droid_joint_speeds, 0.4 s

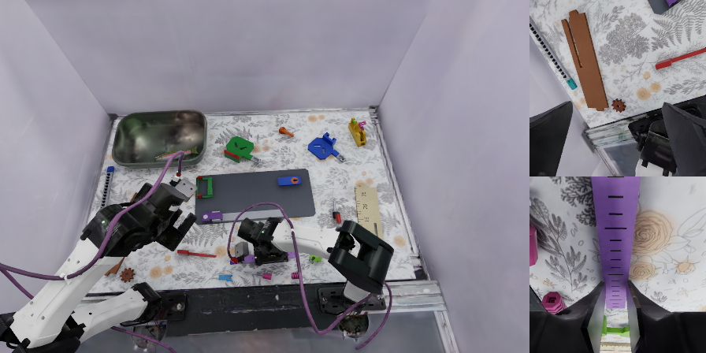R joints 60 99 56 -47 -1 -34, 144 -95 13, 0 0 -100, 100 7 0, 23. L joints -42 64 80 -82 -24 0, 183 232 256, 54 7 -84, -48 -79 -38, 94. Camera -81 -27 966, 48 -3 -88, -4 -100 1

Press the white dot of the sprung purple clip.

[-0.01, -0.09, 0.21, -0.32, 0.00, 0.01, 1.00, 0.00, 0.00, 0.00, 0.00, 0.00, 0.00, 0.00]
